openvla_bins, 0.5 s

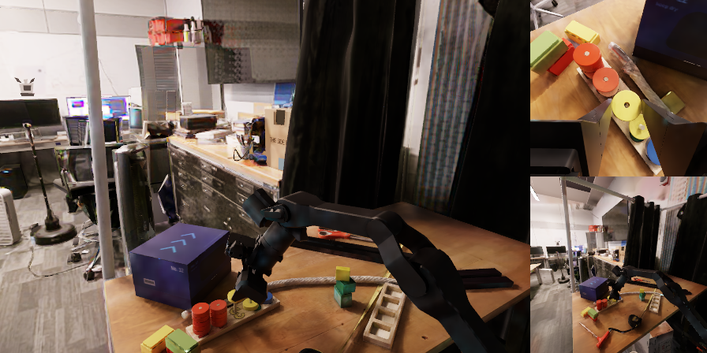R -60 252 729, -56 79 25, 5 -27 96, 33. Camera 506, -2 -96 -27

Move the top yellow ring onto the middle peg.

126 132 127 128 127 127 81
